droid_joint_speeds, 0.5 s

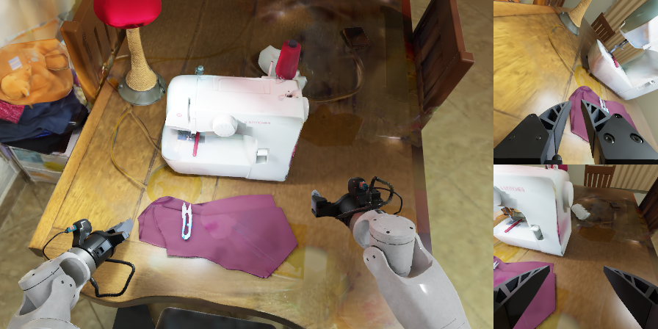R joints 101 27 -110 -120 76 44 -22, 489 -217 195, 74 27 -62, 34 -94 0, 89. L joints 125 -72 -107 -115 -65 33 -1, 377 273 47, 83 -27 -49, 15 -73 66, 26. Camera 3 2 1039, 53 0 -85, 15 -98 10

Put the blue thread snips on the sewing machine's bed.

[0.00, 0.00, 0.00, 0.00, 0.00, 0.00, 0.00, 0.00, 0.07, 0.01, -0.05, -0.02, -0.01, 0.00, -0.05, 0.69]
